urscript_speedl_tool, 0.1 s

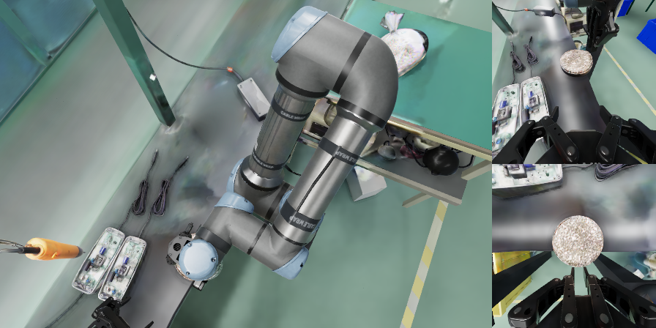R -95 998 41, 0 100 1, 47 -1 88, 22. L -282 989 -75, 39 82 42, 73 0 -68, 87. Camera 1073, 0 95 33, 100 0 0

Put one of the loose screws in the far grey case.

speedl(in_tool([0.093, -0.064, -0.008, 0.00, 0.01, -0.04]), a=5) # right
rq_move(191) # right
speedl(in_tool([0.000, 0.000, 0.000, 0.00, 0.00, 0.00]), a=5) # left
rq_move(1) # left
